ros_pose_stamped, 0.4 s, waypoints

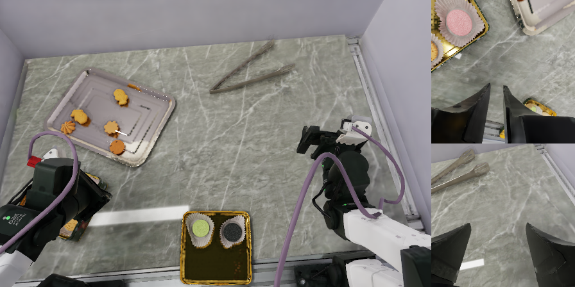R 344 -317 118, 97 -16 -18, -18 -98 -8, 83. L 218 237 122, 50 2 -86, 52 -81 28, 22. Camera 47 -30 790, 39 -1 -92, -7 -100 -2
right_pose: {position: {x: 0.3438, y: -0.3166, z: 0.1179}, orientation: {x: 0.764, y: -0.096, z: 0.638, w: 0.027}}
right_gripper: {position: 0.0826}
left_pose: {position: {x: 0.2177, y: 0.2371, z: 0.1216}, orientation: {x: 0.918, y: 0.300, z: 0.251, w: 0.072}}
left_gripper: {position: 0.0217}

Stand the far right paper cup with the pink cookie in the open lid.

right_pose: {position: {x: 0.3438, y: -0.3166, z: 0.1179}, orientation: {x: 0.763, y: -0.096, z: 0.638, w: 0.027}}
left_pose: {position: {x: 0.2610, y: 0.3359, z: 0.0969}, orientation: {x: 0.920, y: 0.289, z: 0.260, w: 0.055}}
left_gripper: {position: 0.0219}
